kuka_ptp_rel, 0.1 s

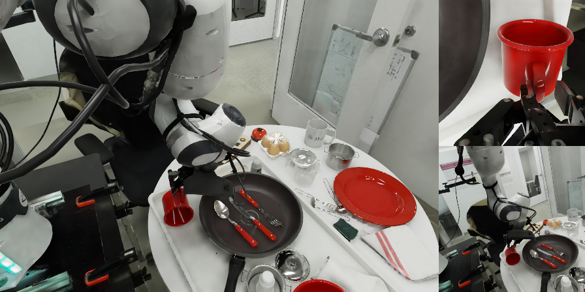R joints -33 51 29 -132 -16 154 -68, 379 95 109, -34 31 -89, -89 18 41, 30. Camera 213 -458 751, 37 68 -64, 88 -48 0

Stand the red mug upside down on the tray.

PTP_REL {A1 5.98, A2 0.10, A3 -2.57, A4 2.60, A5 -2.11, A6 -4.40, A7 4.34}
GRIP(30.2)
